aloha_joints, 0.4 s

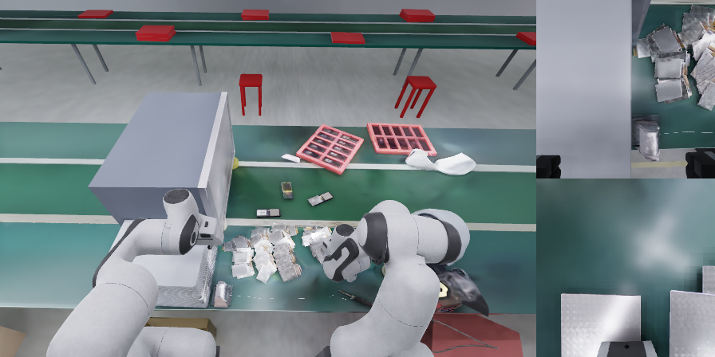R joints -10 24 3 -152 -29 168 -51, 374 -297 13, -11 -7 -99, 87 47 -13, 0. L joints -1 -37 0 -160 0 121 45, 322 273 302, -3 -1 -100, -1 -100 1, 78. Camera -96 17 1131, 67 0 -74, 1 -100 1
[-0.017, -0.652, 0.001, -2.792, -0.007, 2.105, 0.779, 1.00, -0.166, 0.411, 0.052, -2.646, -0.510, 2.932, -0.892, 0.00]

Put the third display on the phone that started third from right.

[-0.017, -0.652, 0.001, -2.792, -0.007, 2.105, 0.779, 1.00, -0.173, 0.375, 0.015, -2.729, -0.547, 2.942, -0.903, 0.00]
